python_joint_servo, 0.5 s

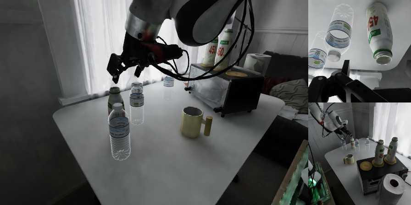R joints 7 7 16 -134 -48 164 60, 554 252 239, 48 3 -87, -12 99 -4, 88. Camera 109 497 399, 69 -58 -44, -63 -78 3
arm.servo_j([0.122, 0.114, 0.280, -2.337, -0.840, 2.861, 1.043])
arm.gripper.move(0.088)

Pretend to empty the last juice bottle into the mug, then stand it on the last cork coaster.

arm.servo_j([0.139, 0.128, 0.276, -2.337, -0.888, 2.898, 1.101])
